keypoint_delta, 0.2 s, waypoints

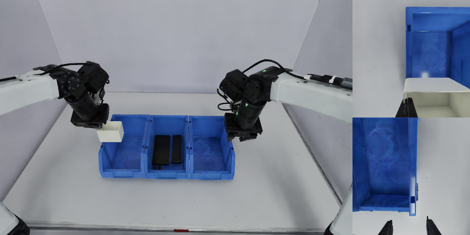R 191 505 479, -5 98 19, 100 5 -2, 39. L -255 491 525, 1 93 37, 100 0 -2, 2. Camera 675, 0 66 76, 100 0 0

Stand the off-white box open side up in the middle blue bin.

R522497500504499512514495513 L543496489491496509500496508
